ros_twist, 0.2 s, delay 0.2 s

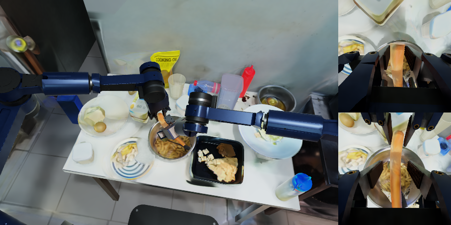R 463 77 163, 45 31 -84, 69 -71 11, 50. L 519 120 155, 16 -3 -99, 59 -80 12, 29. Camera 17 -1 931, 56 9 -82, 16 -99 0

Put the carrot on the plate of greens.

right_twist: {linear: {x: 0.006, y: 0.002, z: 0.007}, angular: {x: -0.02, y: 0.02, z: 0.01}}
right_gripper: {position: 0.044}
left_twist: {linear: {x: 0.000, y: 0.000, z: 0.000}, angular: {x: 0.00, y: 0.00, z: 0.00}}
left_gripper: {position: 0.019}
